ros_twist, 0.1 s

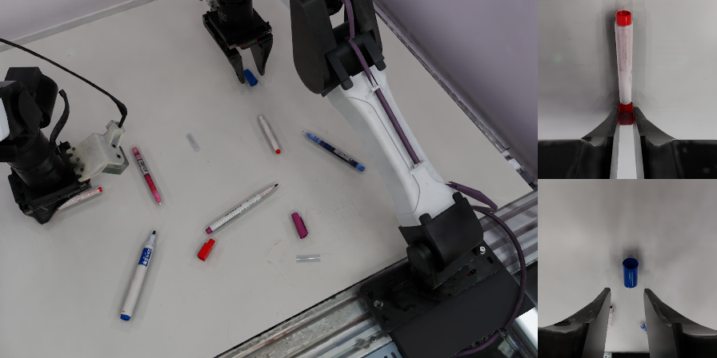R 464 -245 36, -2 -1 -100, 5 -100 1, 34. L 366 158 14, 1 0 -100, -100 -1 -1, 12. Camera -110 6 718, 45 -23 -86, -46 -89 0

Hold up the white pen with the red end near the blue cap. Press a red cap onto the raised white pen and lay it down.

right_twist: {linear: {x: 0.000, y: 0.000, z: 0.000}, angular: {x: 0.00, y: 0.00, z: 0.00}}
right_gripper: {position: 0.034}
left_twist: {linear: {x: 0.000, y: 0.000, z: 0.000}, angular: {x: 0.01, y: -0.02, z: 0.01}}
left_gripper: {position: 0.000}
